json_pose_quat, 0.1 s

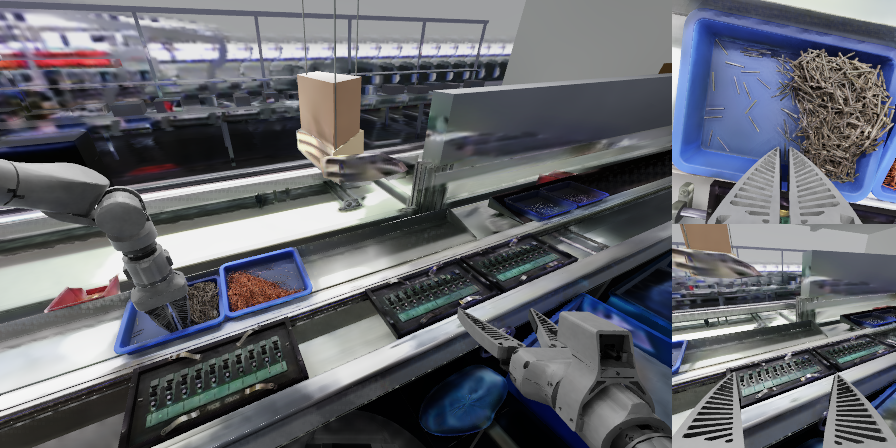R 215 -260 186, 93 0 -36, 0 -100 -1, 119. L 306 423 21, 0 0 -100, 56 -83 0, 9. Base. Camera -116 26 595, 84 2 -54, 1 -100 -1
{"right": {"position": [0.215, -0.260, 0.186], "rotation": [0.005, -0.824, 0.002, -0.566], "gripper": 0.119}, "left": {"position": [0.306, 0.423, 0.021], "rotation": [0.000, 0.956, 0.294, -0.001], "gripper": 0.009}, "base": [0.000, 0.000, 0.000]}

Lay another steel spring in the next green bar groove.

{"left": {"position": [0.311, 0.421, 0.021], "rotation": [0.003, 0.956, 0.294, 0.003]}}
